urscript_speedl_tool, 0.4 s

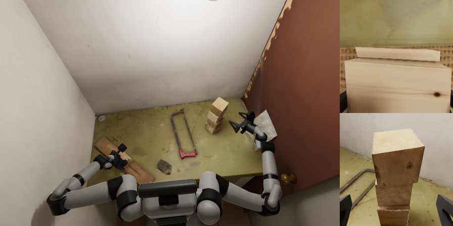R 365 1006 620, -63 21 75, 76 1 64, 89. L -346 1231 447, 27 91 33, 79 -1 -61, 78. Camera 1304, -2 84 55, 100 3 0

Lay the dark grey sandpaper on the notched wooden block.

speedl(in_tool([0.000, 0.000, 0.000, 0.00, 0.00, 0.00]), a=5) # right
rq_move(1) # right
speedl(in_tool([0.000, 0.002, 0.003, 0.03, -0.01, 0.00]), a=5) # left
rq_move(0) # left
